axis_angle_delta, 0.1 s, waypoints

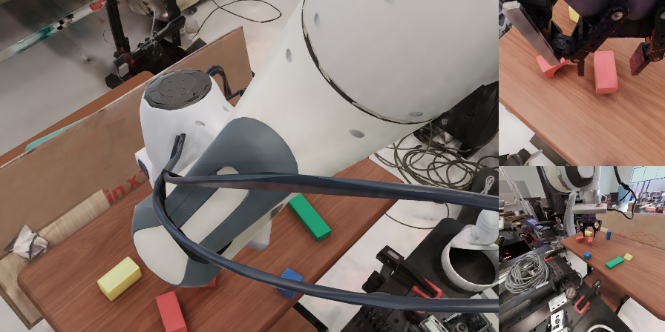R 537 111 64, -2 0 -100, 64 -77 -1, 60. Camera 209 319 764, 46 -43 -78, -68 -73 0

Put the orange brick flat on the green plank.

position: 0.6 0.3 -0.5; rotation: 0.00 -0.72 0.69 1.1; gripper: 6.0
